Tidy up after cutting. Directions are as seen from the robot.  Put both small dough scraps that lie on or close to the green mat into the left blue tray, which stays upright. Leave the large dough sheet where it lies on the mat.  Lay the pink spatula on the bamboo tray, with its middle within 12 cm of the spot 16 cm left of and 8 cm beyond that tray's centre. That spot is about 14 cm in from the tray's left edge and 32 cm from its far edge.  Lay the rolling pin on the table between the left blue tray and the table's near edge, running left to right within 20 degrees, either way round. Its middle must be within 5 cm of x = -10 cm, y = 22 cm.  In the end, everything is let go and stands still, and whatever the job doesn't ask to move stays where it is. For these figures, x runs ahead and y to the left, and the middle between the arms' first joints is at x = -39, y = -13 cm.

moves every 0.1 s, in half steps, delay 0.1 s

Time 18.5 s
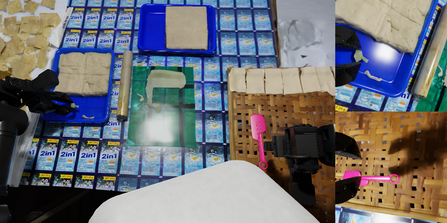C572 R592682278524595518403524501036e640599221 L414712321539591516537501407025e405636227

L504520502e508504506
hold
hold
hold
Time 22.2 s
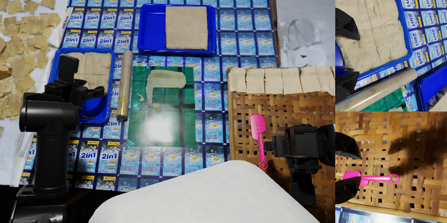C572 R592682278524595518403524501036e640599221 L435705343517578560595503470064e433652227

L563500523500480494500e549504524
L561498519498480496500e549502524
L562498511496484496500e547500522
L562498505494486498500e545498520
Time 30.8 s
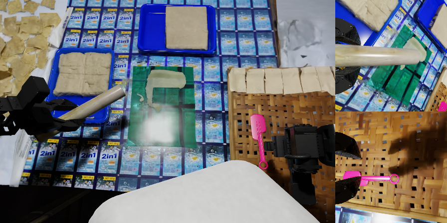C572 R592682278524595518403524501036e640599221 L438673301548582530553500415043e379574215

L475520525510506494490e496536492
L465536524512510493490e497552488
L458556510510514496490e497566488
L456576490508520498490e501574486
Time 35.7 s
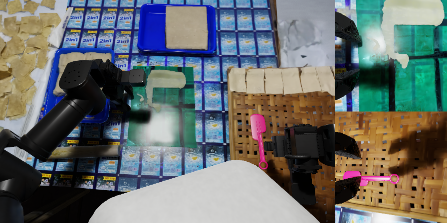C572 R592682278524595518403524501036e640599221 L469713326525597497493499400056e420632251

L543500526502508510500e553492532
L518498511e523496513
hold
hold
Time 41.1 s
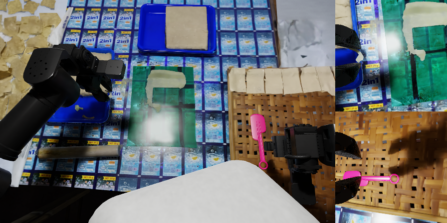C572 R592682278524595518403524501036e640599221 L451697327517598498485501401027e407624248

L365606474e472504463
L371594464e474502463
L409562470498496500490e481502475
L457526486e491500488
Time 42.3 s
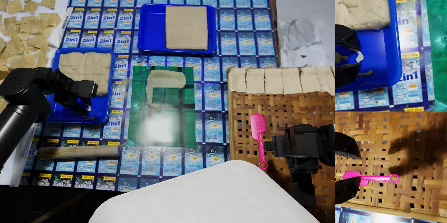C572 R592682278524595518403524501036e640599221 L426717321517598497486500401027e403625242

hold
hold
hold
L500498500500500500515
L500498500500500500515
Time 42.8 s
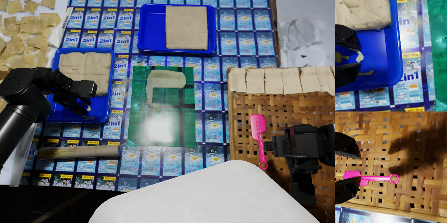C572 R592682278524595518403524501036e640599221 L426717321517598497486500401027e403625241

L500496500500500500513
L500496500500500500506
L500474500
L498454498
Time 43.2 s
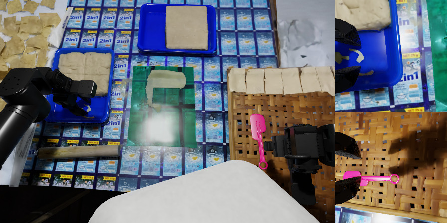C572 R592682278524595518403524501036e640599221 L426716321517598497486500401040e402624241

L490434498
L484426495
L472416491
L465412484
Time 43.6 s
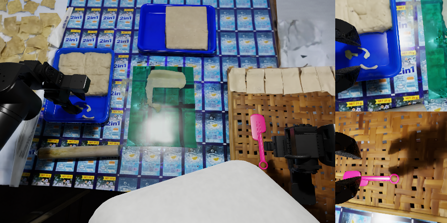C572 R592682278524595518403524501036e640599221 L424703319518598497486499401040e397620238

L459412482
L459412480
L474448489
L488482499
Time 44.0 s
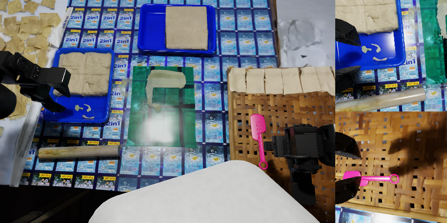C572 R592682278524595518403524501036e640599221 L417687316517598498486500401040e390612233

hold
hold
hold
hold
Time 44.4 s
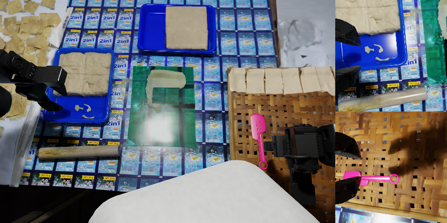C572 R592682278524595518403524501036e640599221 L416685316517598498487500401040e389611233

hold
hold
hold
hold
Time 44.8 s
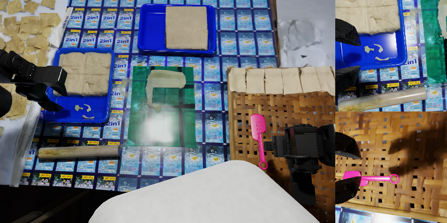C572 R592682278524595518403524501036e640599221 L416685316517598498486500401040e389611233

hold
hold
hold
hold
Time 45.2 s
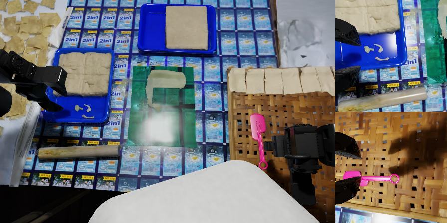C572 R592682278524595518403524501036e640599221 L416685316517598498486500401040e389611233

done
